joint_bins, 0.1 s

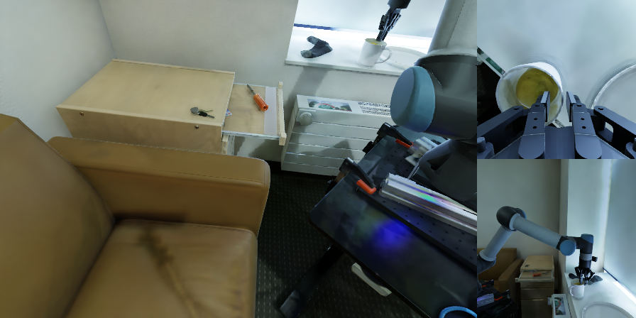R joints -243 -50 74 -111 -88 -58, 448 -579 149, 1 7 -100, -9 -99 -7, 22. Camera 121 629 469, 47 -51 -72, -69 -72 6

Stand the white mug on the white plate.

128 128 128 128 128 128 66
